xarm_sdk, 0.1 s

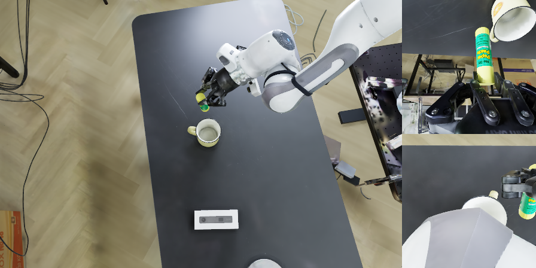R 795 -113 217, 65 4 -76, -6 100 -1, 30. Camera 857 301 1174, -4 -29 -96, -99 16 -1
arm.set_servo_cartesian([795.3, -113.3, 216.8, -179.6, 40.9, -176.2])
arm.set_gripper_position(303)

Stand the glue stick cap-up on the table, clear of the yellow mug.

arm.set_servo_cartesian([785.5, -167.5, 189.9, -179.6, 48.1, -176.3])
arm.set_gripper_position(0)
